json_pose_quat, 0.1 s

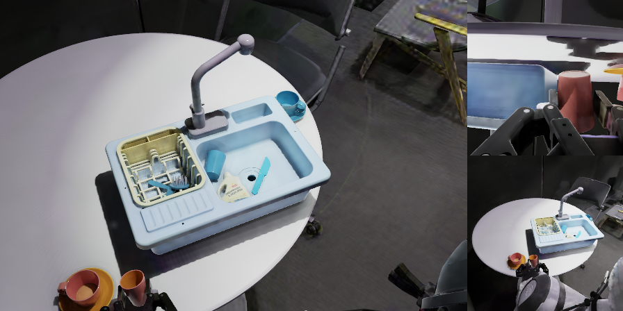R 598 289 49, 76 -54 -36, 57 82 -2, 39. Camera 262 414 772, 43 -49 -76, -75 -66 0
{"arm": {"position": [0.598, 0.289, 0.049], "rotation": [0.537, 0.241, 0.788, -0.180], "gripper": 0.039}}

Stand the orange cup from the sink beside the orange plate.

{"arm": {"position": [0.604, 0.290, 0.037], "rotation": [0.542, 0.249, 0.784, -0.173], "gripper": 0.000}}
